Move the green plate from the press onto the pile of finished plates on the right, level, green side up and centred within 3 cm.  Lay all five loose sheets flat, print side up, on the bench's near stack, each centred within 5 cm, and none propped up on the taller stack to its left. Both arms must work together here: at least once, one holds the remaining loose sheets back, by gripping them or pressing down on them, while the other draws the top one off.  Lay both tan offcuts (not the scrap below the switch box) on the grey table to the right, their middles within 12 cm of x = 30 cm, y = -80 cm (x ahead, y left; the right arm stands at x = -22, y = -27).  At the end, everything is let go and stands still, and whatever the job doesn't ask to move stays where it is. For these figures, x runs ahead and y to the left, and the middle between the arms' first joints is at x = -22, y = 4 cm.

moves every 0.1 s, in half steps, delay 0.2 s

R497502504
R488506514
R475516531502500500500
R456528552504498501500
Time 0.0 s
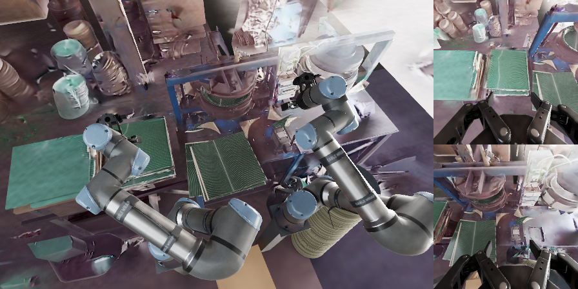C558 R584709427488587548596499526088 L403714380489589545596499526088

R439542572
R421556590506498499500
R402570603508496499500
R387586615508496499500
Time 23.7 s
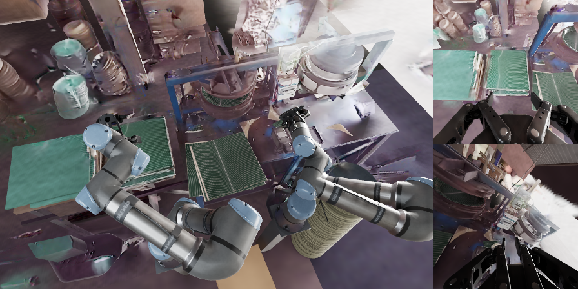C558 R593727437514540591578440515028 L403714380489589545596499526088

hold
hold
hold
L499506506500502500500
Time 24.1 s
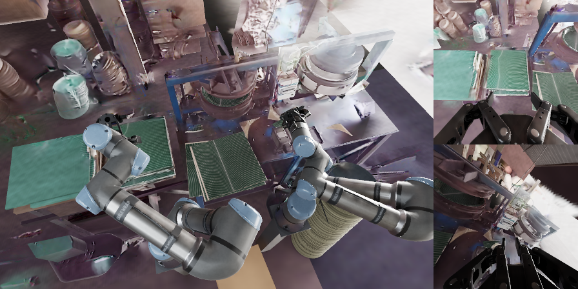C558 R593727437514540591579440515028 L403714380489589545596499526088

L499524520500508500500
L500552542498518500500
L506588570498530500500
L519626594496542501500
L538662615496554501500
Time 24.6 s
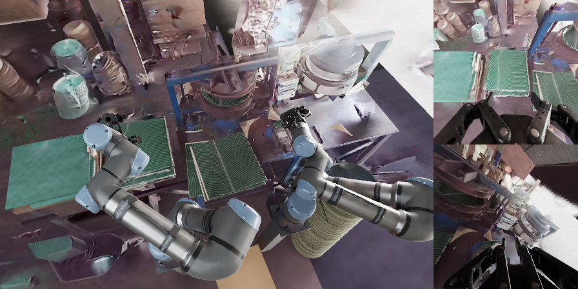C558 R593727437514540591579440515028 L403719385491589545598499520088

L567698627494564501500
L601728629494572501500
L589682598496556501500
L617698587496560501500
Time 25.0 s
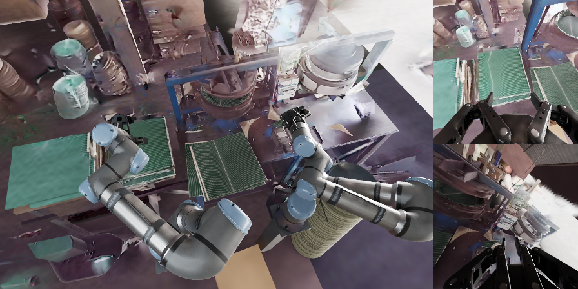C558 R593727437514540591579440515028 L409741399502590544600500496088

L645710571496564501500
L622668552496550501500
L650686538496556501500
L673694519496560501500
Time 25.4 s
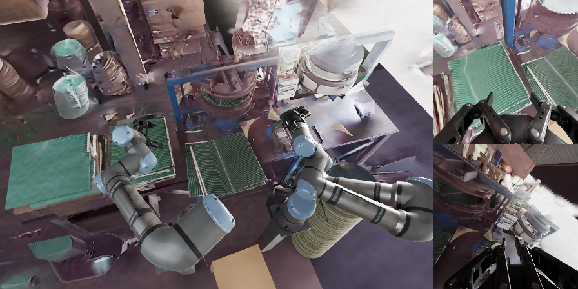C558 R593727437514540591578440515028 L424764409512591540596500471088

L642654508498548502500
L659664488498554502500
L666660469498554502500
L672660454498556502500
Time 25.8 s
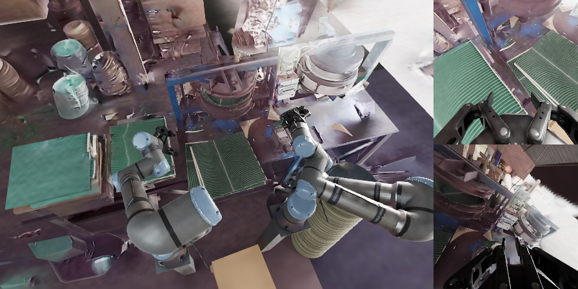C558 R593727437514540591578440515028 L440782411519591536588500453088

L666650443498554500500
L644624440498546500500
L608592449498534500500
L570558461498522500500
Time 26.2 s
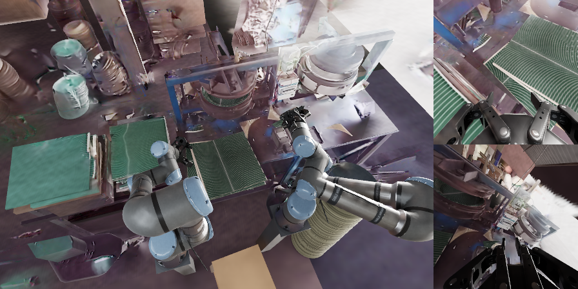C558 R593727437514540591578440515028 L460801406526592530576500435088

L542534476498512500500
L522518487500506500500
L511508493
L507504497
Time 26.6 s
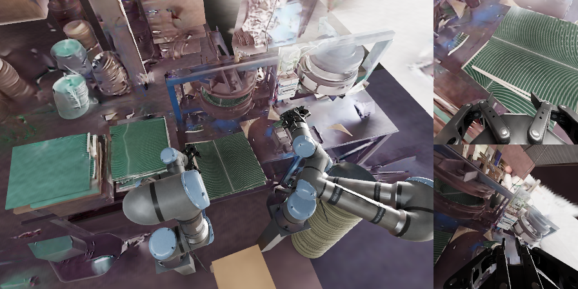C558 R593727437514540591578440515028 L468808402528592527570500428088

L502502498
hold
hold
hold
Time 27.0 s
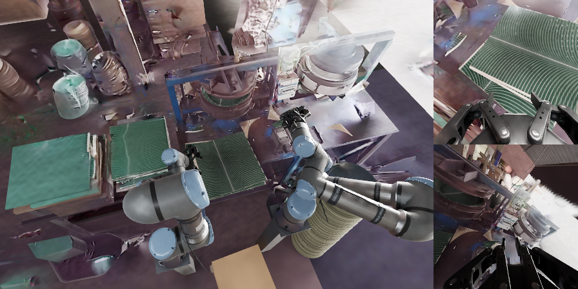C558 R593727437514540591578440515028 L469808401529592528569500428088

hold
L500506502500500500483
L502514502500500500483
L502520502500500500465
L502522502500500500465
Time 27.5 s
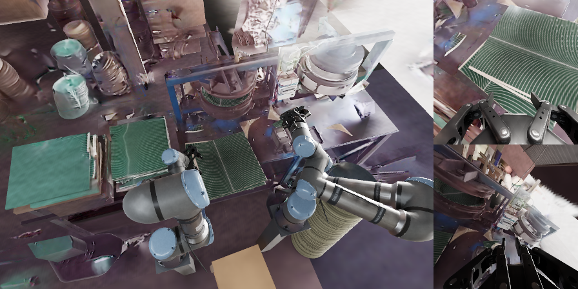C558 R593727437514540591578440515028 L469808401529592528569500428088

L502522502500500500478
L502520502500500500463
L502520502500500500476
L502518502500500498481
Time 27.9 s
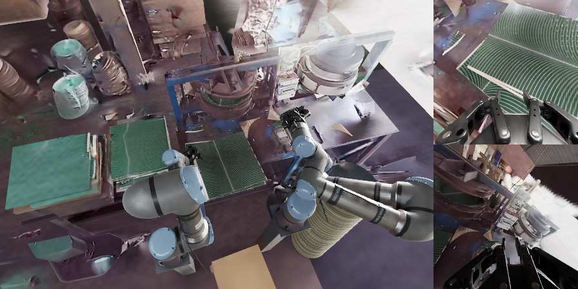C558 R593727437514540591578440515028 L469811402529592528569500428053

L502516502500500498481
L502514502500500498476
L500512502500500500482
L500512502500500500482
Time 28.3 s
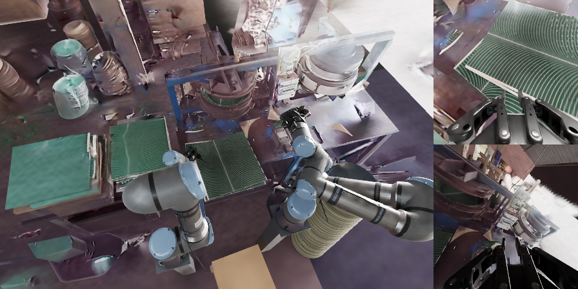C558 R593727437514540591579440515028 L469813402529592528569500428034

L500512502500500500482
L500512500500500500495
L500510500
L500508500500500500485
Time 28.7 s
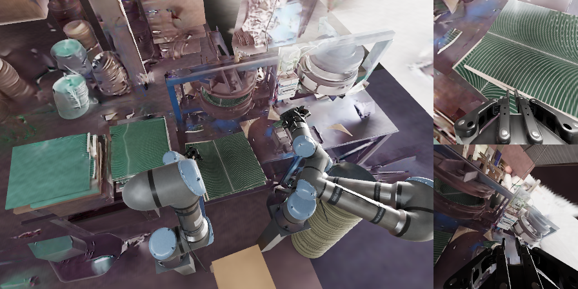C558 R593727437514540591579440515028 L469815402529591528569500428015

L502508500500500500485
L502508502500500500485
L502508502
L502508502
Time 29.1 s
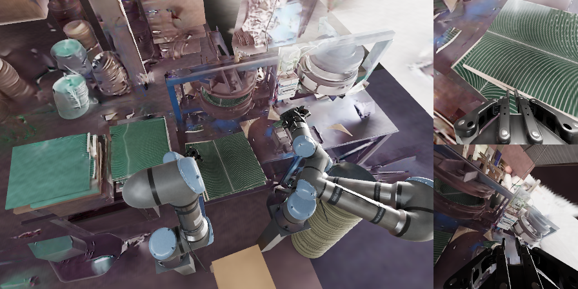C558 R593727437514540591579440515028 L469816402529591528569500427002

L500508502
L500506500
L500506500
L500506500
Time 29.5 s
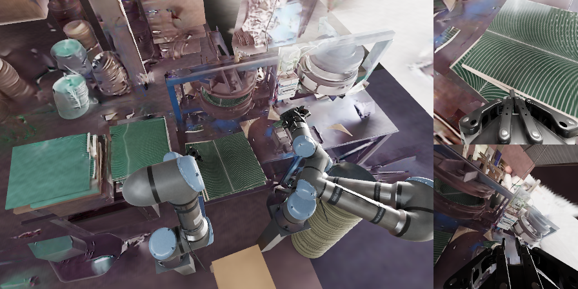C558 R593727437514540591579440515028 L470817402529591528569500427001

L500508500
L500506500
L500504500
hold
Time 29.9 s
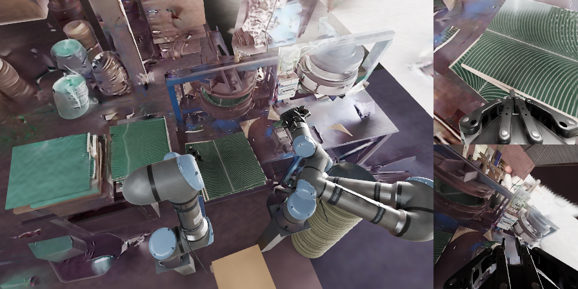C558 R593727437514540591579440515028 L470818402529591528569500427001

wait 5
L500502500
L500504500
hold
hold
hold
